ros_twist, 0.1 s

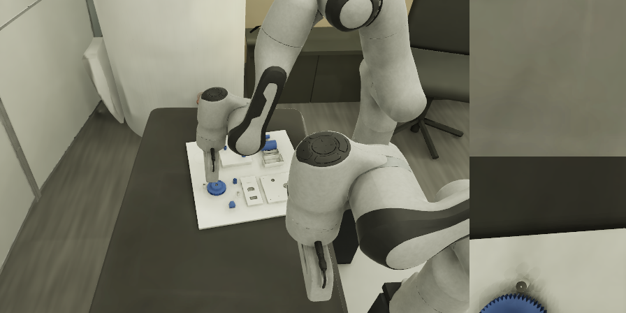R 516 -211 77, 10 2 -99, 8 -100 -2, 15. L 318 245 304, -6 3 -100, -1 -100 -3, 77. Camera 469 584 919, -3 -71 -71, -100 4 0

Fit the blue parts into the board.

right_twist: {linear: {x: 0.003, y: 0.027, z: -0.005}, angular: {x: 0.00, y: -0.06, z: 0.02}}
right_gripper: {position: 0.000}
left_twist: {linear: {x: 0.000, y: 0.000, z: 0.000}, angular: {x: 0.00, y: 0.00, z: 0.00}}
left_gripper: {position: 0.077}
